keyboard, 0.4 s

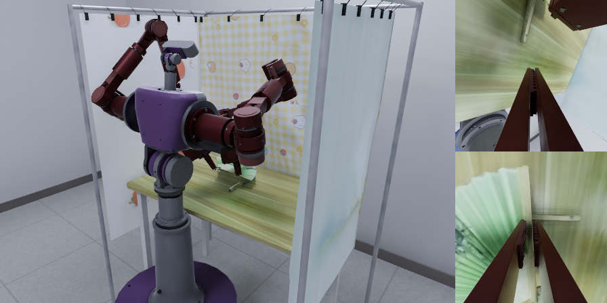R 53 669 1531, 18 98 -9, -60 4 -80, 7. L -66 596 1434, 56 81 -21, 76 -59 -26, 0. Camera 741, 0 34 94, 100 0 0

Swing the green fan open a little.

R> a30 f8 w74 q19 l1 x5 L> a1 s2
